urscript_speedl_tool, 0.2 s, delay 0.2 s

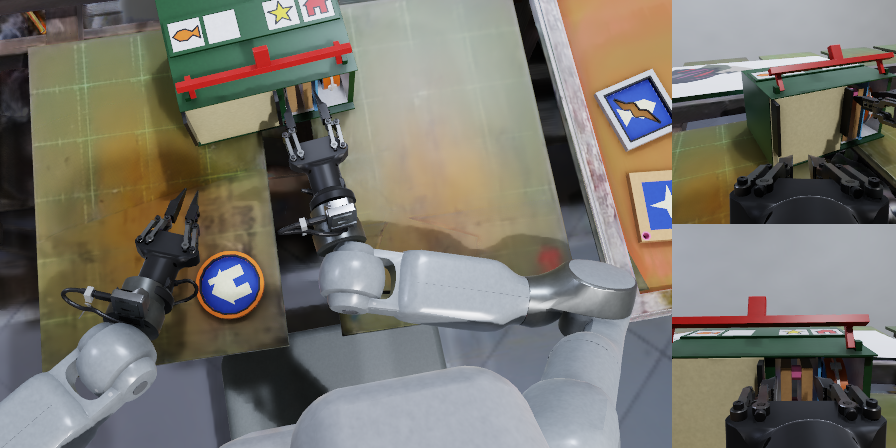R -54 1026 454, -27 12 96, 96 0 27, 44. L -222 1024 297, 19 37 91, 98 0 -20, 19. Camera 1153, 0 97 24, 100 0 0

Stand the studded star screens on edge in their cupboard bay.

speedl(in_tool([-0.061, 0.068, -0.008, -0.01, -0.01, -0.02]), a=5) # right
rq_move(127) # right
speedl(in_tool([0.000, 0.000, 0.000, 0.00, 0.00, 0.00]), a=5) # left
rq_move(201) # left
